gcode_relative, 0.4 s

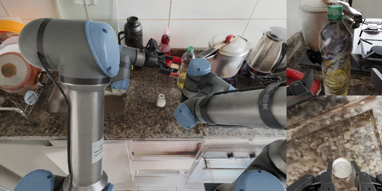R 370 -181 38, 0 1 -100, -94 34 0, 31. L 584 -144 173, 16 -92 -35, -99 -17 0, 87. Camera -114 1 758, 65 1 -76, 1 -100 -1

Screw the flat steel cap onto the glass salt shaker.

T1 G91 G1 X0.0 Y0.0 Z0.0 A0.0 B0.0 C0.0 S0.4
T2 G91 G1 X-76.0 Y51.8 Z-23.2 A2.3 B-5.0 C-0.8 S87.6
